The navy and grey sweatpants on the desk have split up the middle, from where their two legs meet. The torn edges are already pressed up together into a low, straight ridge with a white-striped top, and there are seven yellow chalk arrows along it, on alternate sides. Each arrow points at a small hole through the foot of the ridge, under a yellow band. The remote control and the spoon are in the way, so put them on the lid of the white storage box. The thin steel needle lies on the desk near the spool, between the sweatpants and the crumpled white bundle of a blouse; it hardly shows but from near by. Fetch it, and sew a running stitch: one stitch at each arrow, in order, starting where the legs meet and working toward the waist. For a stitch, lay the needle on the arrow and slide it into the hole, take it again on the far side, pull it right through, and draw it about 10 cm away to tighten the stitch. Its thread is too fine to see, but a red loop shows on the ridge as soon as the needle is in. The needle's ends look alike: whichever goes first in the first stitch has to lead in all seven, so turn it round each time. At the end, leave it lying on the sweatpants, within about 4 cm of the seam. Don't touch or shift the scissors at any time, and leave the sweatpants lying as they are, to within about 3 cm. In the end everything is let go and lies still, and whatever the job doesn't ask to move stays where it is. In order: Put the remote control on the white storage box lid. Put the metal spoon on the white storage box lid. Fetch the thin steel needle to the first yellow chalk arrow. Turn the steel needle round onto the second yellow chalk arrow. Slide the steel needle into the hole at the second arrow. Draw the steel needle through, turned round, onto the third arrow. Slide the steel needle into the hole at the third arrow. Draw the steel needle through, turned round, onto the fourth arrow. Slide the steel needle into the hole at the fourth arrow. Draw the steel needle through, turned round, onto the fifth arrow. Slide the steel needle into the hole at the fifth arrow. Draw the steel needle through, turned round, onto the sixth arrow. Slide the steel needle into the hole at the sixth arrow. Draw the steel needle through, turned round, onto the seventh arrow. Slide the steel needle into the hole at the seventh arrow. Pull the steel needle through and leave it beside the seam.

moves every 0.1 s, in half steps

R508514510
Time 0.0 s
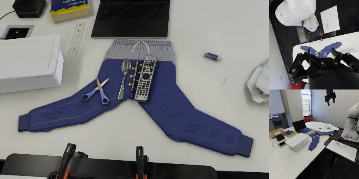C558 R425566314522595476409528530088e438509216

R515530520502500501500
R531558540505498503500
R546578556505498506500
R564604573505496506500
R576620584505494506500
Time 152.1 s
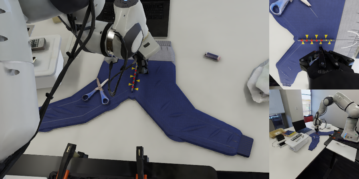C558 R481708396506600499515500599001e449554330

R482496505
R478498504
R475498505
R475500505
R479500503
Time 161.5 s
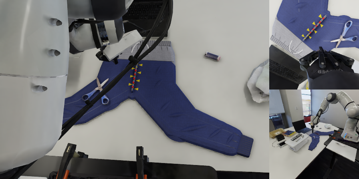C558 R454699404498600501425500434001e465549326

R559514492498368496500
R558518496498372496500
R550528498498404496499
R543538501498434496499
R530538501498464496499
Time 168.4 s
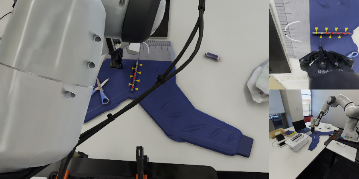C558 R456709405499600500486500401001e473559327

R496494502503500514499
R496494502501500513499
R496494502502500511499
R496496502502500508499
R494496501502498508499
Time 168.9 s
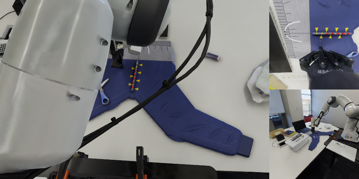C558 R456708405496600500485499401001e475559327

R494496501503498507499
R496496499
R496496499
R494498498
R495498497
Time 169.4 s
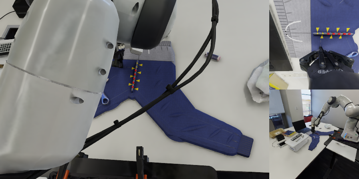C558 R456708405494600501486500401001e477560326

R495498497
R496498495
R496498495
R497498493
R497498491
R498500489
R499498487
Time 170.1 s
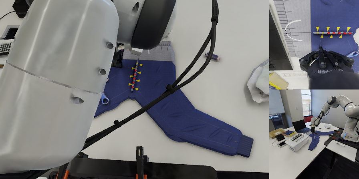C558 R455708405493600502486501401001e477560326

R501496488
R504496491
R506496492
R506496492
R506496492
R506496492
R506496492
R505496493
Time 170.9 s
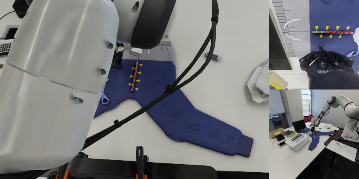C558 R455708404493600502487501401001e477559326

R506496495
R508496498
R507496500
R508496503
R505496503
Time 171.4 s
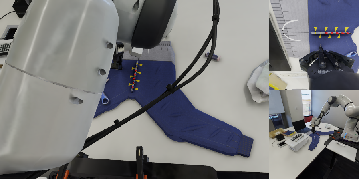C558 R455708403493600501486500401001e477559326

R504496505
R501496506
R499496504
hold
hold
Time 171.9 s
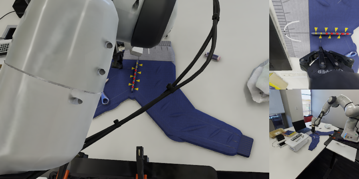C558 R456708404493600501486500401001e477558326

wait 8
R502502504
R504502505
R505502503
R507502505
R508504503
R509504501
